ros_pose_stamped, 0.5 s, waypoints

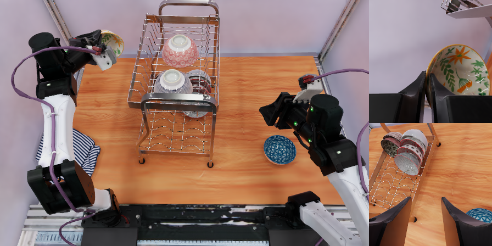R 259 -199 287, 87 36 -34, 24 -91 -34, 41. L 438 307 417, 82 -57 -5, -25 -28 -93, 7. Camera -189 30 962, 51 3 -86, 1 -100 -3
right_pose: {position: {x: 0.2595, y: -0.1991, z: 0.2866}, orientation: {x: -0.819, y: -0.008, z: -0.532, w: 0.214}}
right_gripper: {position: 0.0410}
left_pose: {position: {x: 0.4382, y: 0.3070, z: 0.4168}, orientation: {x: -0.450, y: 0.567, z: -0.661, w: 0.196}}
left_gripper: {position: 0.0068}

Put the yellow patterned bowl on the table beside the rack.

right_pose: {position: {x: 0.2877, y: -0.1192, z: 0.4145}, orientation: {x: -0.734, y: 0.054, z: -0.632, w: 0.243}}
right_gripper: {position: 0.0418}
left_pose: {position: {x: 0.4173, y: 0.2439, z: 0.5296}, orientation: {x: -0.579, y: 0.439, z: -0.687, w: 0.028}}
left_gripper: {position: 0.0000}
